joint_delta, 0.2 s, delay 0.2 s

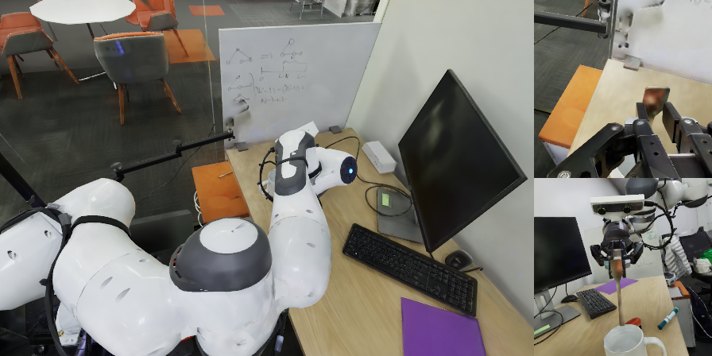R joints -53 75 73 -116 -19 143 87, 547 317 257, -15 83 -53, 95 26 14, 22. Camera 230 -324 892, 27 62 -74, 95 -31 8

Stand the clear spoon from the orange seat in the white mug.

R532560444542498524443478
